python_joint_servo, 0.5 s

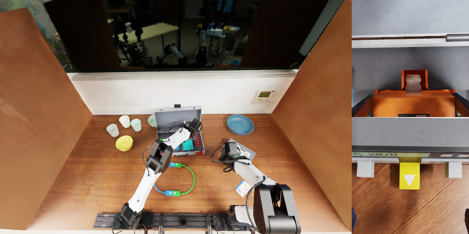R joints 0 79 38 -26 20 37, 288 -306 62, 37 -34 -87, -66 -75 1, 94. L joints -36 143 122 -45 -21 -35, 503 -36 39, 51 7 -86, 8 -100 -3, 64. Camera -75 20 878, 68 2 -74, 1 -100 -2
right.servo_j([-0.006, 1.372, 0.664, -0.451, 0.346, 0.638])
right.gripper.move(0.094)
left.servo_j([-0.635, 2.499, 2.137, -0.781, -0.367, -0.611])
left.gripper.move(0.064)

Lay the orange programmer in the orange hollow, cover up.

left.servo_j([-0.625, 2.521, 2.161, -0.796, -0.322, -0.616])
left.gripper.move(0.022)
